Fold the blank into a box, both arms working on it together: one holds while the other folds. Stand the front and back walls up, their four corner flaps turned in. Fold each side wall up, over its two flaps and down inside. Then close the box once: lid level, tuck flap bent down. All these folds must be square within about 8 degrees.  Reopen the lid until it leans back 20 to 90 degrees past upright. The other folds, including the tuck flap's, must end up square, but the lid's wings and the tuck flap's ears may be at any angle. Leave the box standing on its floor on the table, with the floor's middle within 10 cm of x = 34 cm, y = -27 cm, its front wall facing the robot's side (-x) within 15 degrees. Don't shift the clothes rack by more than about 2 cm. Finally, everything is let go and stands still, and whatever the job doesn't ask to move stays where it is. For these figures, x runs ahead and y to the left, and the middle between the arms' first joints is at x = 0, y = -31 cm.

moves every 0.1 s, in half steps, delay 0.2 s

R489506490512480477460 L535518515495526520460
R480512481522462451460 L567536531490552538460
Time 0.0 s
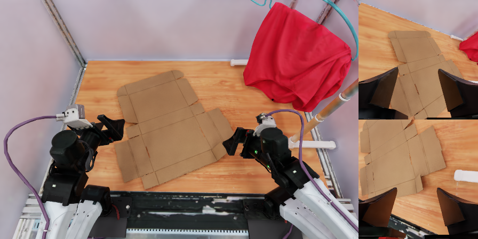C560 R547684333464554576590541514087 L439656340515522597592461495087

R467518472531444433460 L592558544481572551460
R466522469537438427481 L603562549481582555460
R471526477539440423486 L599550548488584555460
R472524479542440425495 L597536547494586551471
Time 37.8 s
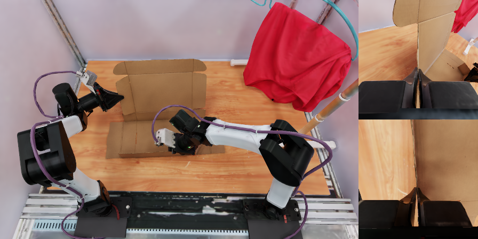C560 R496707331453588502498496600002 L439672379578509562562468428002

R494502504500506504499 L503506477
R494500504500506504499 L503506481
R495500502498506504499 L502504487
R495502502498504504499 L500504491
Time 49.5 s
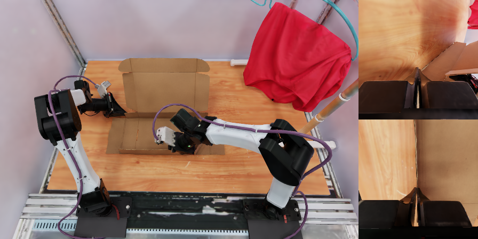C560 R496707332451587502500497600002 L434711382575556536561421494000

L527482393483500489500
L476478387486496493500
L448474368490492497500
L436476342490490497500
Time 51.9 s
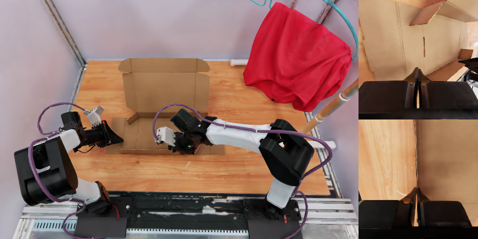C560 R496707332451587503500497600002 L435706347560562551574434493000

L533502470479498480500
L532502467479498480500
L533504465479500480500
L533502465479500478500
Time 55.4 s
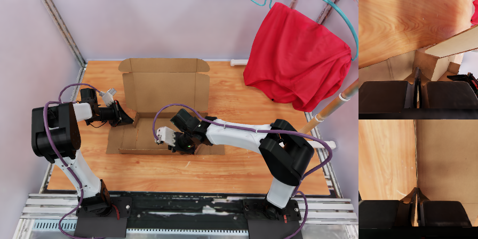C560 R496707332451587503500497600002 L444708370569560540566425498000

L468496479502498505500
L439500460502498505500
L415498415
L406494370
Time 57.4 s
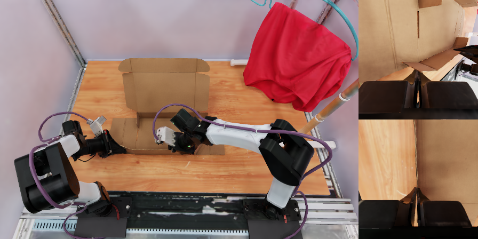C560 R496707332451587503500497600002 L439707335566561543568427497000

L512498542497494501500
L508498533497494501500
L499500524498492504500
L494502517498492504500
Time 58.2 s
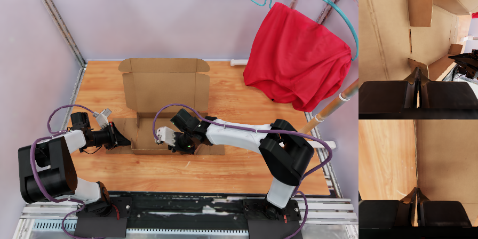C560 R496707332451587503500497600002 L444705343568558544566425496000

L493502510498494504500
L494502508
L496500504
L498500504
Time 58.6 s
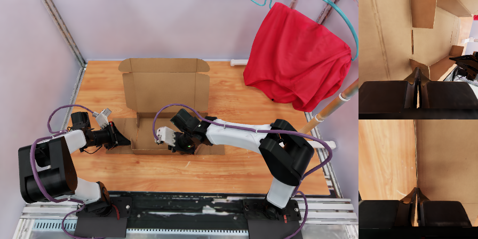C560 R496707332451587503500497600002 L444706344567560544567426499000

hold
hold
hold
hold
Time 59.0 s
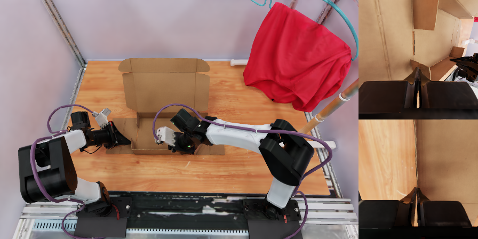C560 R496707332451587503500497600002 L443706344566560545568427499000

hold
L507500499
L516500499
L518502487498506499500
L516506472494510499500
L482498478491510500500
L452488485491510500500
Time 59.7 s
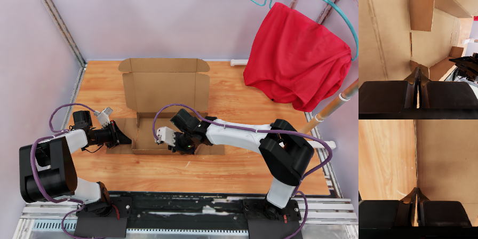C560 R496707332451587503501497600002 L445706344567560544568427498000

L442484495492508498500
L433484495493510496500
L437488484490514493500
L448488478489514490500
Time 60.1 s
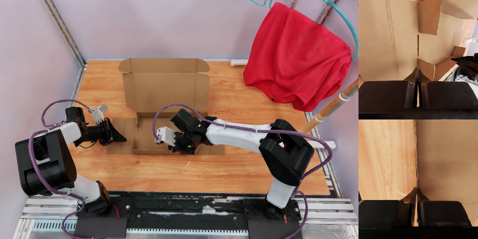C560 R496707332451587503501497600002 L437704347565563542570429499000

R504502491496500498499 L443490480492514489500
R510506485493498496499 L445490477492516489500
R512506481491498496499 L453492478493514487500
R509490487484498496499 L445500484494512490500
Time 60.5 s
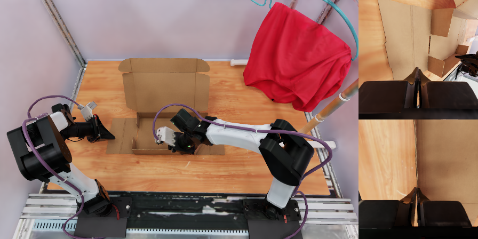C560 R496707332451587503501497600002 L425704348566565538571429499000

R510476489477498497499 L445504486494510490500
R510466489470498496499 L442508491495508493500
R498446508468498502499 L461528485493506492500
R487428527470500507499 L488542476491504491500
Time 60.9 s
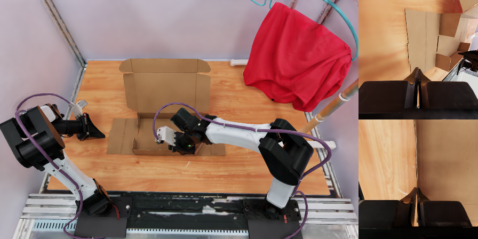C560 R496707332452587500501500600002 L415705350568564536570428497000

R483438525479498510499 L514540471491504491500
R487454518489498508499 L525532477492502494500
R486468506497496510499 L539518475494502495500
R481470506502494510499 L555508476492502494500
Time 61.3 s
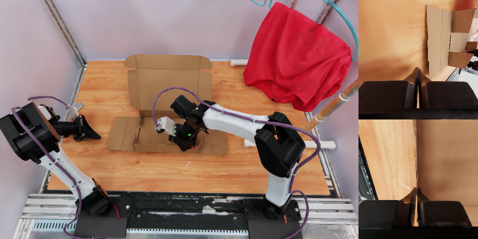C560 R497702334454588486504517598002 L409711351569564535569427497000

R481470506502496510499 L563494473491500491500
R481470506502496510499 L559480476490500493500
R480474508504496511499 L544478480494500495500
R480478508504496511499 L530470484496498496500
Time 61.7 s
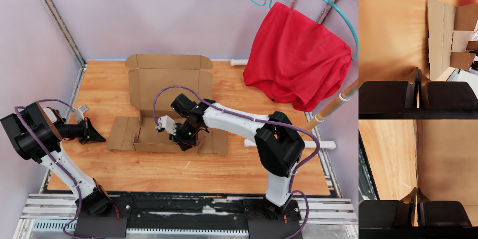C560 R498701334455588485504519598002 L414713349570563532567426498000

R481482511505496512499 L523468485
R482484509505496512499 L522466484
R484488510506496510499 L522466482497498496500
R487490509507496508499 L523466480496500494500
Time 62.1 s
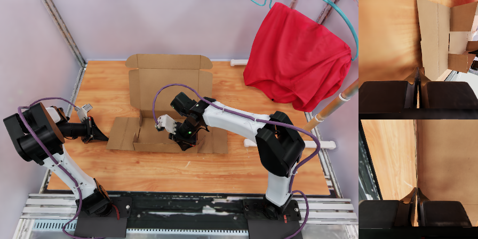C560 R497700333454587484503520598002 L417711350570564532568427498000

R487490509507496508499 L526466480496500494500
R487490509505498507499 L527466478495500493500
R487492509505498507499 L527470478495500493500
R487492509505498507499 L526476475493500492500
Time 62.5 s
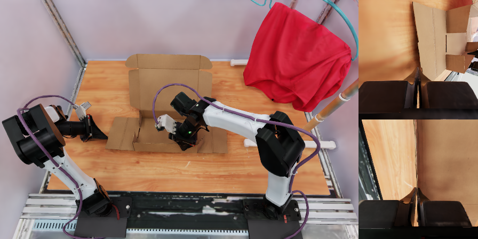C560 R497700333454587483503520598002 L417709350569564534569428497000

R489492508505498507499 L526480475493500492500
R495494506 L523484476491500491500
R499494502 L523484476493500492500
R503496499 L522484475493500492500
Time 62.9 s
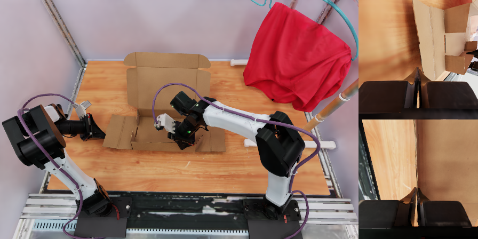C560 R495699334451586485501518598002 L418707351569564534569428496000

R505496498 L520486479495500493500
R504496500 L514488485496500494500
R504496500 L508494493
R504498497 L505498498
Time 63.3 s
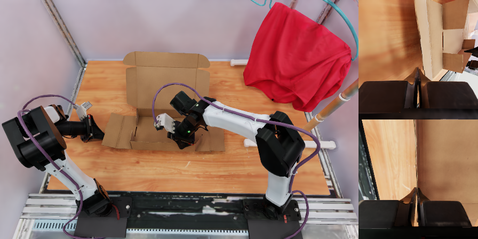C560 R495699335451586485500518598002 L419706348570564532568427498000

R504498497
R504500497 L502500505
R505502498 L500500504
R505504498 L500500504
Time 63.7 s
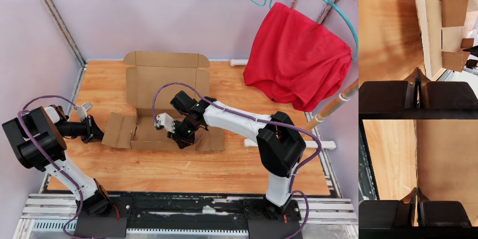C560 R495698335450585485500517599002 L420705347571564531567426499000

R505504498
R505504498 L498502504
R504504497 L498502504
R504504497 L496502503
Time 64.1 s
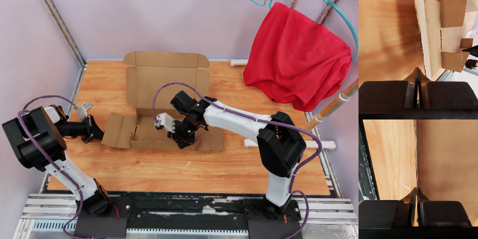C560 R495698335450585485500517599002 L421705347571563532567425499000

R504504497 L496502503
R505504498 L508516506
R504504497 L517530511505498503500
R504504497 L525546508502498501500
R504504497 L527554505
R504504500 L531540509500496500500
R504504500 L538530508
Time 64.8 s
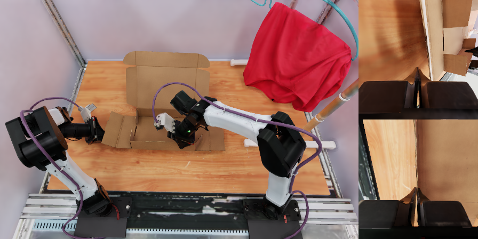C560 R495698335450585485500517599002 L424708347571563532567426497000

R498502508503502499499 L550516503
R493500519508504502499 L555504498498498499500
R491518513521504502499 L537488503
R489534508532504503499 L519478507501496503500
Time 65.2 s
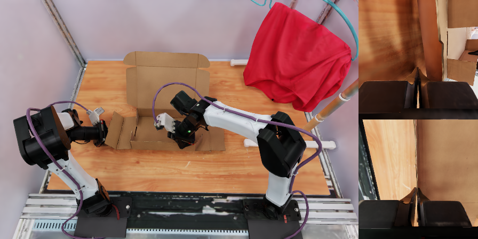C560 R495698334451586485501517598002 L431713346572563530566425499000

R493554492537500503499 L514468507
R495562479538498501499 L514458503497494501500
R494546486526500502499 L521454504
R490526497519502503499 L527452505
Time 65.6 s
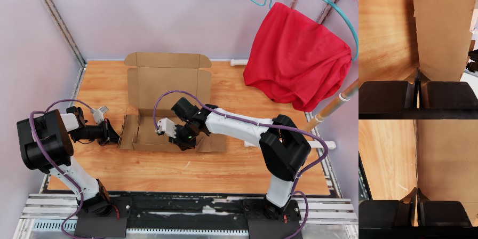C560 R497703334452588495501507600002 L435711347571563531566425498000

R487508509511502505499 L533460501
R487502512508502506499 L538468499
R489504508506502505499 L536480496496496500500
R490504506506500505499 L534488495
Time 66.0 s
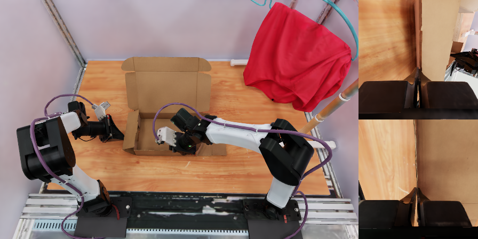C560 R497707331453588500501500600002 L440703348571562532566425497000

R490504506506500505499 L522496487493498501500
R493504505504500504499 L513500478490500502500
R490504506 L472468497494494508500
R493504505 L440434517499490515500
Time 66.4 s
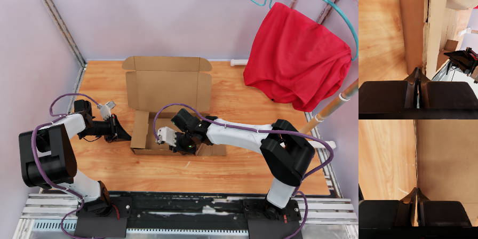C560 R497707332452588502501498600002 L446701346573562530565424498000

R493504505 L436422524513484540540
R497506501 L442424527527482567540
R502506496 L471446508529480584540
R506508492496498494499 L484460505530474591540
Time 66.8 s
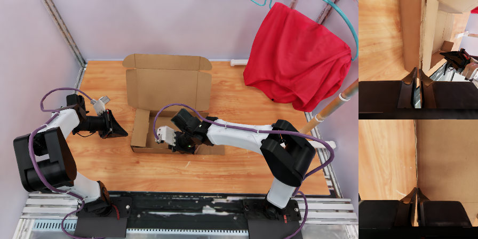C560 R496707333450587504502496600002 L442694347570564532567425501005

R509510491496498494499 L490492511528468590540
R509510491496498494499 L486516520530460591532
R509508491496498494499 L497530523531466585509
R509508491496498494499 L506532523536470581500
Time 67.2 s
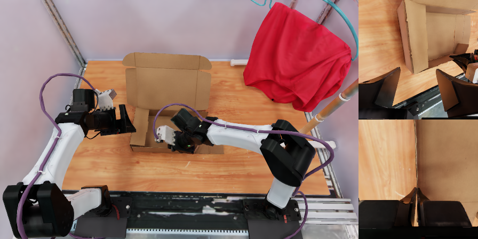C560 R495706334449586505502495600002 L446684345541578548591460488079

R509508491496498496499 L491516531533472559500
R508508493496498496499 L470500541529470539500
R508508493496500496499 L453488548525468522500
R508508493496500496499 L458486544520472514500
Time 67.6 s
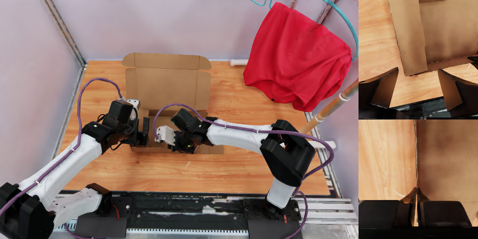C560 R495707333449586505502495600002 L454690341517583554598491483085

R508506493496500496499 L469488536515478510500
R508506493496500496499 L473490531513482509500
R508506493496500496499 L477492529512484508500
R508506493 L483494521510488507500
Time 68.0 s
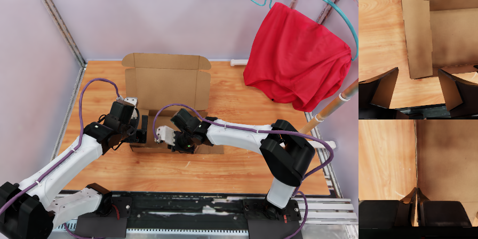C560 R495707333449586505502495600002 L451689344509581559599496489085

R505506494 L487496512506492505500
R505504494 L493498505
R505504494
R505504494
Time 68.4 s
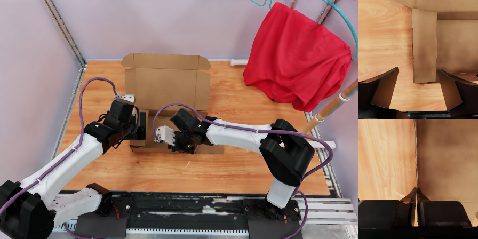C560 R495707333450586505501495600002 L449688347503577563600500496085

R505504494 L502502496
R505504494 L502502496
R504504496 L502502496
R504504496 L502502496
R504504496 L502502496
R504504496 L502502496
R504504496 L502502496
R504504496 L502502496
R504504496 L502502496
R504504496 L502502496
R504504496 L497514505499500497500
R504504497 L491526513501498498500
R504504497 L489540512
R504504497 L491544513
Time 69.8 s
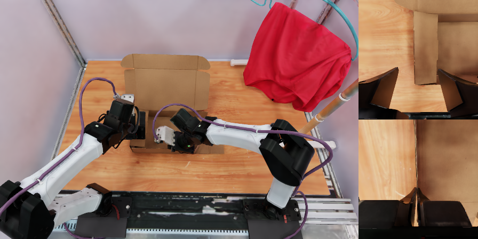C560 R495707333450586505501495600002 L448689348502577563600500497085

R504502497 L502540514506500496500
R504502497 L506534519508500497500
R504502497 L508518520511500496500
R504502497 L510516521511500496500
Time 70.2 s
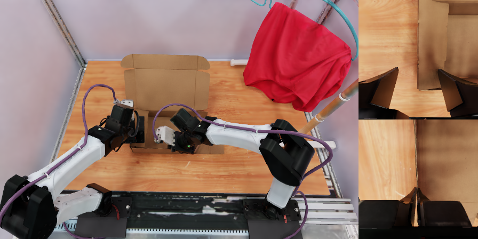C560 R495707333450586505501495600002 L446697347500579561600501499085

R504502497 L511512519511500496500
R504502497 L512514517508500497500
R504502497 L512514513505500498500
R504502497 L508512511
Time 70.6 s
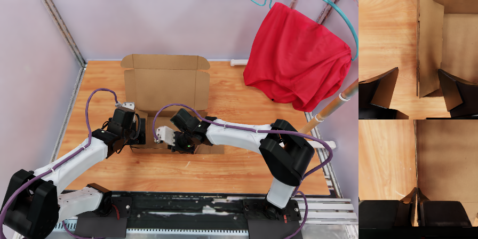C560 R495707333450586504501495600002 L446702348500579562600500499085

L509510509
R503502499 L508512506504500500500
L508512506
L507506508
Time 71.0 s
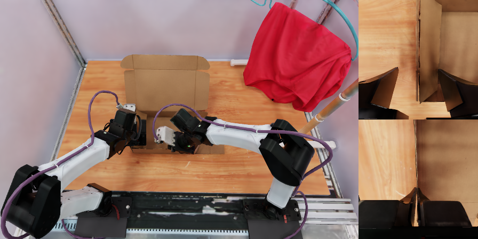C560 R495707333450587504501496600002 L446705348500579562600500499085

L504500509505498498500
L504496511507498499500
L504494511507498499500
L503496508
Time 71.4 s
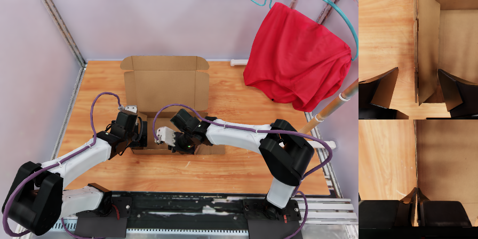C560 R496707333451587503501497600002 L447706347501579561600500498085

L503496508
L501496507
L499496506
L497496505
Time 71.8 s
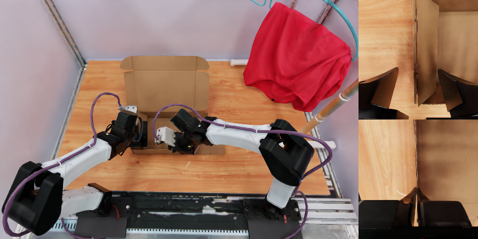C560 R496707332451587503501497600002 L447706348501578562600500498085

hold
hold
hold
hold
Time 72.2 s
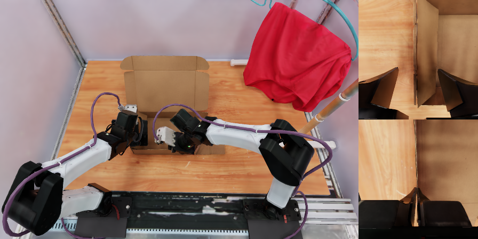C560 R496707332451587503501497600002 L447706349501577563600500499085

L503500499500500500460
L505500498498500499460
L505500498498500499460
L507500499498500499460
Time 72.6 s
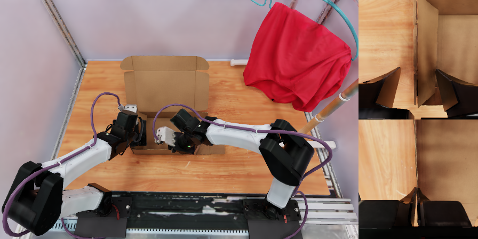C560 R496707332451587503501497600002 L447706349500577563600500499062

L507500499499500502460
L509500500499500502472
L509500500498502499492
L509500500497500496493
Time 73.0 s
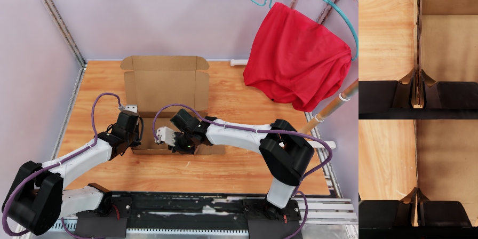C560 R496707332451587503501497600002 L448706348499577564600501499009

L511500501496500494493
L511500501496502494493
L509500500496500494493
L511500501496502494493
L512500499
L511498501
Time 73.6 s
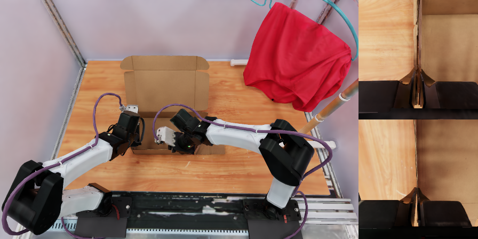C560 R496707333451587503501497600002 L448706348498577564600503499008

L511498501
L511498501
L511498501
L509498500
